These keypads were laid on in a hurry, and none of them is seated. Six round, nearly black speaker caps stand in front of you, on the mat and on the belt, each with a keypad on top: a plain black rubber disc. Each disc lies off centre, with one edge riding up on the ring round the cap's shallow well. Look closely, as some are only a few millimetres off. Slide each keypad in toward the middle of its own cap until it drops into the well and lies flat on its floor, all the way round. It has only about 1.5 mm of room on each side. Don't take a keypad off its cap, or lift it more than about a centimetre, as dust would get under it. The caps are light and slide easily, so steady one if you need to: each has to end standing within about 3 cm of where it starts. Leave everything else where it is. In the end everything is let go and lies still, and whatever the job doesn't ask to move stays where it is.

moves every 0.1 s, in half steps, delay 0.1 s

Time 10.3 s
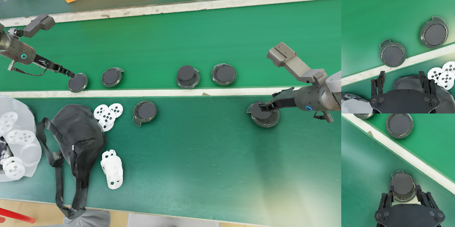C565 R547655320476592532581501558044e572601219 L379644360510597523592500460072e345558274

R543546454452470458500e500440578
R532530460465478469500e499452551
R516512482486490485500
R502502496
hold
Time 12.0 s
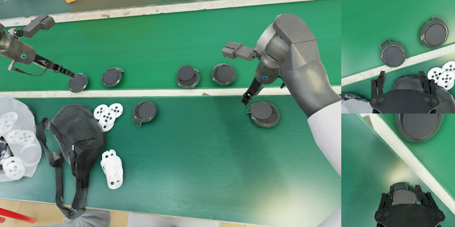C565 R538664330494600507573500569044e563592250 L379644360510597523592500460072e345558274

R509522485e509488493
R512512486e511478491
R517504486
R513504487
R513502487
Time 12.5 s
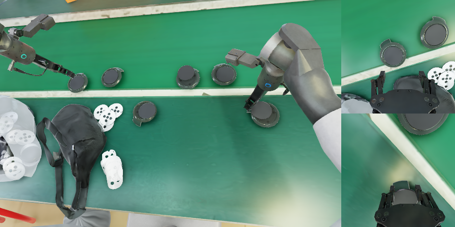C565 R540668327494600506573500569044e565591247 L379644360510597523592500460072e345558274

R512504486
R512504486e508482491
R512504486e508480491
R517500486
R515500486
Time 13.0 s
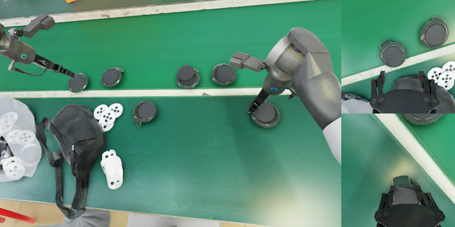C565 R543668324493600506573501569044e567589245 L379644360510597523592500460072e345558274

R513498485
R513498485
R516492482
R521488478e512476480
R537482463510500510500e530478431
